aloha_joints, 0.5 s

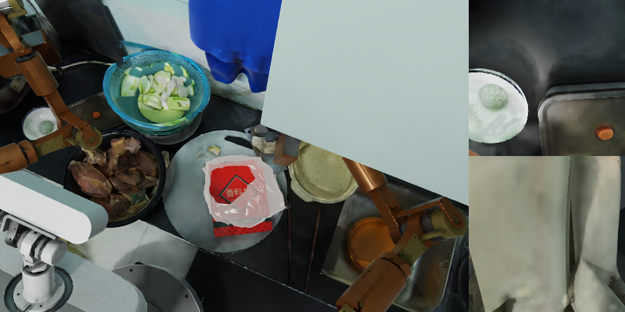R joints 13 48 29 -82 78 87 -52, 538 -233 33, -5 19 -98, 97 25 0, 37. L joints -16 99 -118 -103 60 148 0, 433 461 153, 1 0 -100, 70 -72 1, 84. Camera 157 -257 1074, 28 12 -95, 40 -92 0
[-0.274, 1.719, -2.052, -1.793, 1.045, 2.583, -0.008, 1.00, 0.222, 0.844, 0.501, -1.431, 1.358, 1.520, -0.915, 0.44]

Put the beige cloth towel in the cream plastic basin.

[-0.274, 1.719, -2.052, -1.793, 1.045, 2.583, -0.008, 1.00, 0.262, 0.845, 0.507, -1.445, 1.376, 1.563, -0.888, 0.34]
